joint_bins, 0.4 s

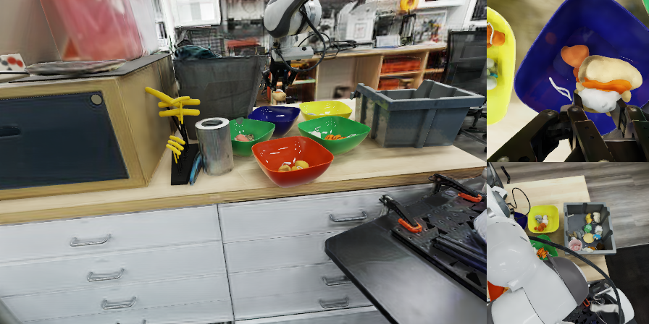R joints 5 36 0 -88 -3 133 17, 742 64 168, 15 -1 -99, 19 98 1, 32. Camera -98 578 398, 82 -33 -47, -41 -91 -7

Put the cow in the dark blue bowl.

131 152 127 140 127 142 130 0
